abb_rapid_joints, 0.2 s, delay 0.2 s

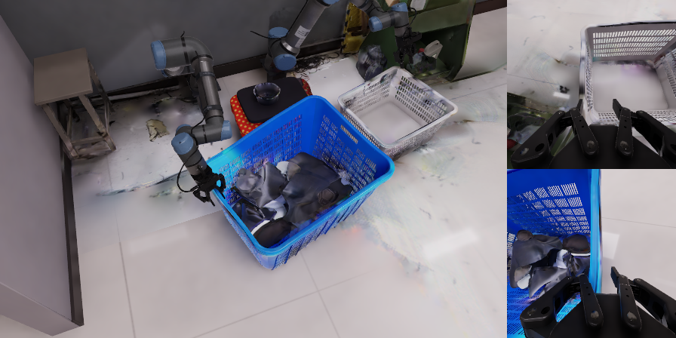R joints -97 -136 -61 -51 107 -17, 854 -394 351, 40 25 -88, 25 -96 -15, 45. L joints -11 -118 -99 -38 61 63, 384 838 307, 52 13 -84, 19 -98 -3, 63. Camera 1612 -508 1650, -54 19 -82, 35 94 -1
T_ROB_R: MoveAbsJ [-97.4,-135.5,-61.0,-50.8,107.3,-17.0], vmax, fine, tool0;
T_ROB_R: g_MoveTo 45.4;
T_ROB_L: MoveAbsJ [-11.2,-117.9,-98.7,-38.1,61.2,63.4], vmax, fine, tool0;
T_ROB_L: g_MoveTo 63.2;

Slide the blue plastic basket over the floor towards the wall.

T_ROB_R: MoveAbsJ [-98.1,-135.8,-60.6,-51.0,107.0,-17.4], vmax, fine, tool0;
T_ROB_R: g_MoveTo 44.9;
T_ROB_L: g_MoveTo 63.6;
